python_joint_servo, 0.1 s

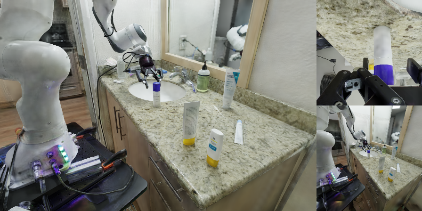R joints 28 25 -13 -111 -32 98 143, 488 -9 92, -32 -69 -64, 91 -41 0, 63. Camera -92 -594 388, 65 62 -44, 69 -72 0
arm.servo_j([0.497, 0.436, -0.222, -1.945, -0.550, 1.713, 2.504])
arm.gripper.move(0.063)

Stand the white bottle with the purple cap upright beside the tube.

arm.servo_j([0.467, 0.433, -0.242, -2.037, -0.583, 1.807, 2.521])
arm.gripper.move(0.064)
